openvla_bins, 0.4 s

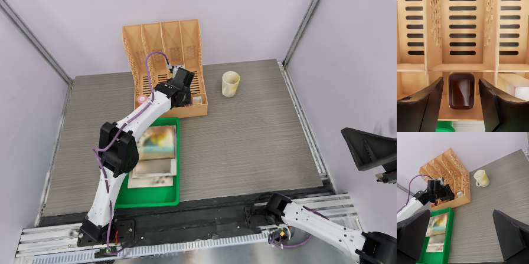R 312 8 381, -16 -85 50, 86 14 50, 89. L -83 -146 913, -7 -26 96, 99 -10 4, 46. Camera 826, -2 -46 -89

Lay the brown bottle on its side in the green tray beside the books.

128 128 128 128 128 128 255 128 128 128 128 128 128 129
